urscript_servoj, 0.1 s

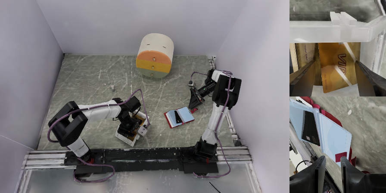R joints -17 134 94 -87 -39 -50, 289 -303 37, -27 74 -61, 20 -58 -79, 23. L joints -50 93 53 -46 26 68, 132 74 32, -30 -33 -89, -86 50 10, 51. Camera -175 35 938, 51 -5 -86, -3 -100 4
servoj([-0.2902, 2.3415, 1.6368, -1.5252, -0.6841, -0.8664]) # right
rq_move(190) # right
servoj([-0.8767, 1.6223, 0.9192, -0.8000, 0.4553, 1.1818]) # left
rq_move(113) # left

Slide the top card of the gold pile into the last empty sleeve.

rq_move(189) # right
servoj([-0.8888, 1.5845, 0.9143, -0.7465, 0.4235, 1.1720]) # left
rq_move(110) # left
